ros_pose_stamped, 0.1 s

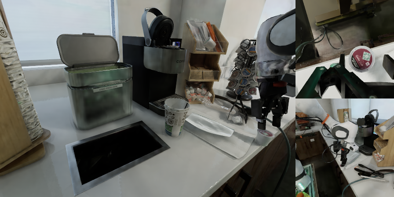R 355 -84 72, -30 9 -95, 31 95 -1, 66. Camera 265 497 340, 74 -53 -41, -57 -82 5
pose: {position: {x: 0.3548, y: -0.0840, z: 0.0722}, orientation: {x: -0.156, y: -0.975, z: -0.022, w: 0.156}}
gripper: {position: 0.0661}

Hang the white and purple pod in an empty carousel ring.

pose: {position: {x: 0.3552, y: -0.0834, z: 0.0578}, orientation: {x: -0.159, y: -0.974, z: -0.026, w: 0.158}}
gripper: {position: 0.0660}
